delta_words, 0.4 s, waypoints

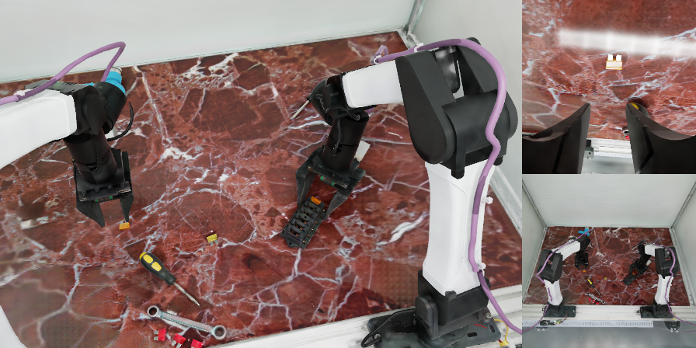R 103 714 412, -19 93 -30, -84 0 54, 53. L -265 663 363, -5 100 -2, 96 5 28, 37. Camera 724, 0 83 56, 100 0 0

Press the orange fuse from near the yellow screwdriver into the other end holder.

R right 14 down 24 away 11 tipaway 3 ccw 1 tipright 5 close 41 L right 1 down 20 away 17 tipaway 1 ccw 1 tipright 3 open 1
